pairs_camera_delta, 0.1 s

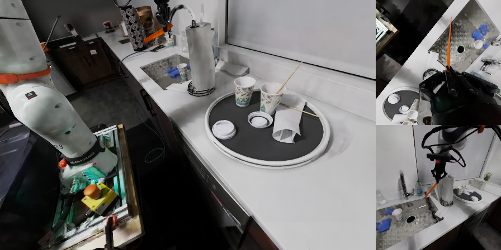R -117 -509 806, 4 64 76, 31 -73 60, 6. Camera 477, -15 -72 -68

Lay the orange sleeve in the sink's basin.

position x=-25 y=+9 z=+50 rotation rx=+2.6 ry=+0.7 rz=+6.8 grip=-6
